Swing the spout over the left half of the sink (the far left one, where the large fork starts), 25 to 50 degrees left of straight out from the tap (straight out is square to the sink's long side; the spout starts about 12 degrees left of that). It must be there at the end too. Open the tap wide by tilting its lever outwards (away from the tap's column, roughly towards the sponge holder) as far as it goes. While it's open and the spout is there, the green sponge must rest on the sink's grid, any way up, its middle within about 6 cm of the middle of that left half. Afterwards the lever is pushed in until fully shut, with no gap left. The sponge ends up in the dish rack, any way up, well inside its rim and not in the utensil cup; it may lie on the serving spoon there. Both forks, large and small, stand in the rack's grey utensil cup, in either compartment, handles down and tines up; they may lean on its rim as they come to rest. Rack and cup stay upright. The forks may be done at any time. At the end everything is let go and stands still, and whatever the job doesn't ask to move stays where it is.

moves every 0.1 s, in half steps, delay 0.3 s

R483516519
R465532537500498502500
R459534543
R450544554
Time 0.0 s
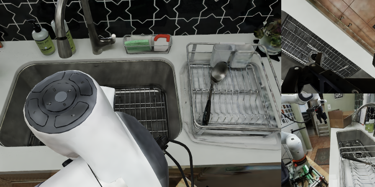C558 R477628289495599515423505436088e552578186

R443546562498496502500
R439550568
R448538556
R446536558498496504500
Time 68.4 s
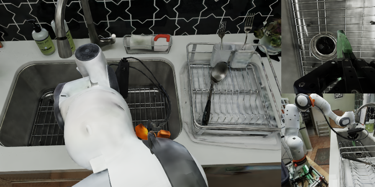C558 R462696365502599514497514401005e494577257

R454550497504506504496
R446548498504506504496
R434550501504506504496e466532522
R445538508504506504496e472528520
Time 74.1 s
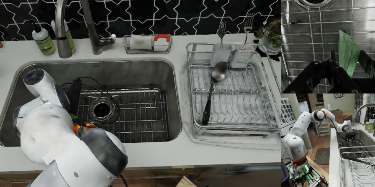C558 R412727367500599512495512401046e469608271

R499500508
R499500512
R499502516
R499502518
R497502520
R495502520
R493502518
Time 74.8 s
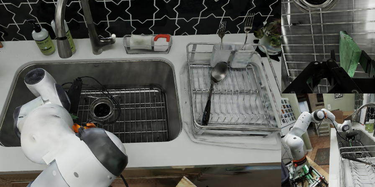C558 R413726368500599513495513401046e469608271

R493504516
R493506514
R493506514
R493506514
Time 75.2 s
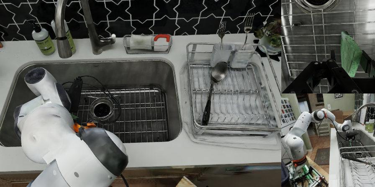C558 R413726369500599513495513401046e469608271

R493508512
R493510508
R494510504
R496506500
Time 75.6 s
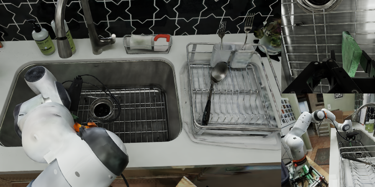C558 R413726370500599513495513401046e469609272

hold
R498496498
R500494498
R500496498
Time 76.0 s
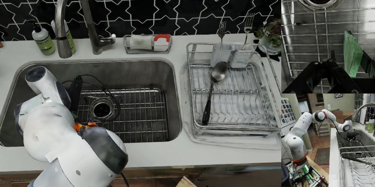C558 R412727371500599512495512401046e469610272

R502496496
R502498496
R502498496
R502498496
R502498496
R502498496
R503496492
R503494486
R503492482
R504490478
R506470474
R506448472
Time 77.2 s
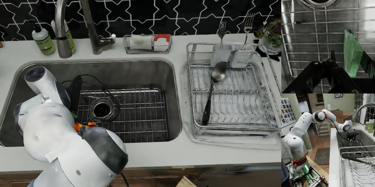C558 R411727371500599512495512401046e469610272

R506414472
R510388471
R522366468504506498500
R535354466506510500500
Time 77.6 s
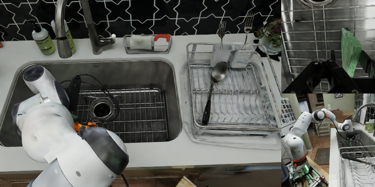C558 R410722369498599512495512401046e470606270

R557358464510522505492
R577368464513534511492
R591382463515540517489
R593390463518544521495
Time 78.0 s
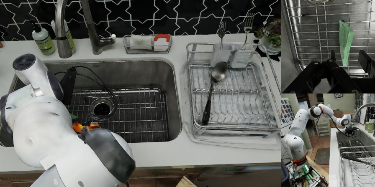C558 R410701367495599514492513401045e475594264

R591396465520544524490
R587398464520544524494
R581396468520544526490
R574394473520544526494
